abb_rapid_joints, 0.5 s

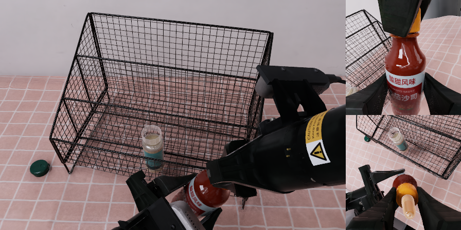R joints 46 71 -53 1 42 30, 212 -53 211, 33 43 -84, 35 -88 -31, 30. L joints -66 93 -23 -23 -51 28, 220 -19 135, 67 -67 -33, -74 -56 -36, 50. Camera 26 12 510, 69 1 -73, 0 -100 -2
T_ROB_R: MoveAbsJ [46.4,71.1,-53.4,1.3,42.1,30.2], vmax, fine, tool0;
T_ROB_R: g_MoveTo 30.4;
T_ROB_L: MoveAbsJ [-65.7,93.3,-22.6,-22.5,-50.6,27.5], vmax, fine, tool0;
T_ROB_L: g_MoveTo 49.8;

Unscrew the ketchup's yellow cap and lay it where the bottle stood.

T_ROB_R: MoveAbsJ [40.4,70.0,-50.5,16.6,39.3,-11.2], vmax, fine, tool0;
T_ROB_R: g_MoveTo 0.0;
T_ROB_L: MoveAbsJ [-65.0,93.3,-22.3,-21.6,-50.8,27.2], vmax, fine, tool0;
T_ROB_L: g_MoveTo 9.2;
